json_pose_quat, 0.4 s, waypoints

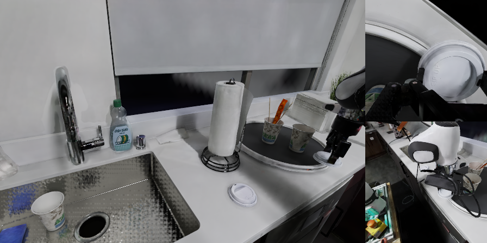R 446 -199 81, 3 6 -100, -65 76 3, 75. Camera 143 553 461, 83 -36 -42, -37 -93 5
{"arm": {"position": [0.446, -0.199, 0.081], "rotation": [0.023, -0.343, 0.939, 0.026], "gripper": 0.075}}

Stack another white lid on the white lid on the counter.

{"arm": {"position": [0.449, -0.025, 0.076], "rotation": [0.031, -0.284, 0.958, 0.011], "gripper": 0.065}}
